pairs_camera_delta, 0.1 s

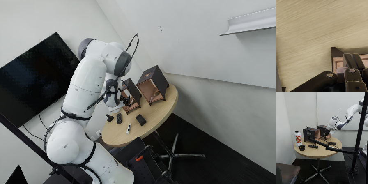R -69 106 1239, 58 42 70, -81 38 45, 4. Camera 579, -54 -77 -34

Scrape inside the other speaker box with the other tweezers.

position x=+21 y=+28 z=+18 rotation rx=-1.4 ry=+1.0 rz=+1.5 grip=-4
